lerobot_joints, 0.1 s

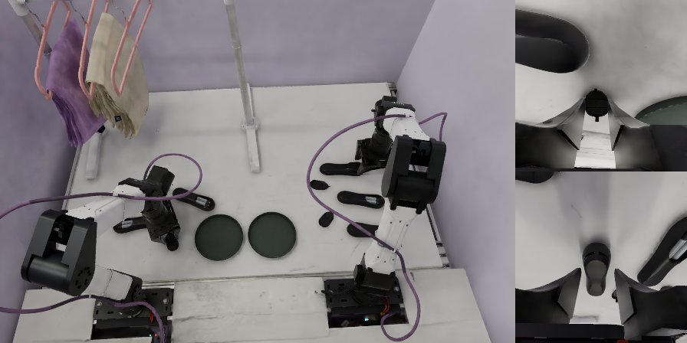R joints -13 118 89 -60 4 79, 380 -370 45, 0 -7 -100, -100 3 0, 47. L joints -19 85 41 -44 -2 -41, 182 227 14, 5 2 -100, 38 -92 0, 32. Camera -166 -26 967, 50 -1 -86, -5 -100 -1
{"right_j1.pos": -13.1, "right_j2.pos": 118.1, "right_j3.pos": 88.7, "right_j4.pos": -60.3, "right_j5.pos": 4.4, "right_j6.pos": 78.9, "right_grip.pos": 55, "left_j1.pos": -18.5, "left_j2.pos": 84.6, "left_j3.pos": 40.6, "left_j4.pos": -43.8, "left_j5.pos": -2.0, "left_j6.pos": -41.2, "left_grip.pos": 37}

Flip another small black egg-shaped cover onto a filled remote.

{"right_j1.pos": -12.1, "right_j2.pos": 116.1, "right_j3.pos": 90.8, "right_j4.pos": -63.6, "right_j5.pos": 4.2, "right_j6.pos": 81.9, "right_grip.pos": 56, "left_j1.pos": -18.5, "left_j2.pos": 84.6, "left_j3.pos": 40.6, "left_j4.pos": -43.8, "left_j5.pos": -2.0, "left_j6.pos": -41.2, "left_grip.pos": 27}
